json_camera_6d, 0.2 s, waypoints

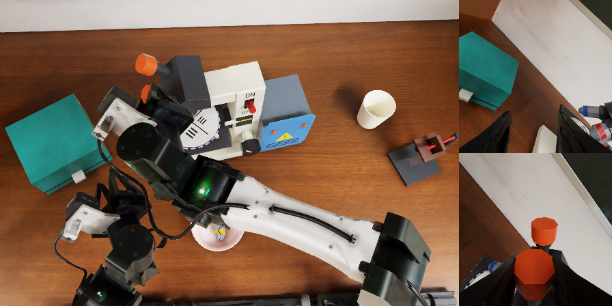R -134 -97 649, -28 -77 57, 63 -59 -49, 32. L -226 55 711, -43 -77 47, 67 -62 -41, 45. Camera 888, 1 -37 -93
{"right": {"position": [-0.134, -0.097, 0.649], "rotation": [-0.720, -0.223, -0.657, 0.635, -0.594, -0.494], "gripper": 0.032}, "left": {"position": [-0.226, 0.055, 0.711], "rotation": [-0.610, -0.139, -0.780, 0.667, -0.620, -0.412], "gripper": 0.045}}

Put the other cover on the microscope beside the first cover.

{"right": {"position": [-0.131, -0.097, 0.655], "rotation": [-0.736, -0.240, -0.633, 0.631, -0.582, -0.513], "gripper": 0.024}, "left": {"position": [-0.226, 0.055, 0.711], "rotation": [-0.611, -0.138, -0.780, 0.667, -0.620, -0.412], "gripper": 0.045}}
